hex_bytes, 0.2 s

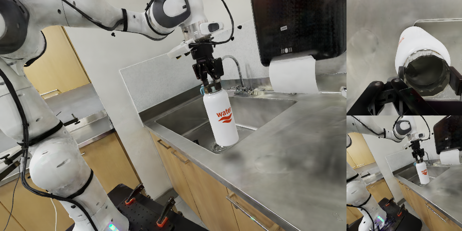R 100 147 614, 1 100 -1, -43 2 90, 63. Camera 659, -11 31 94, 94 33 0

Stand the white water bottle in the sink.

73393A802800800800BFD
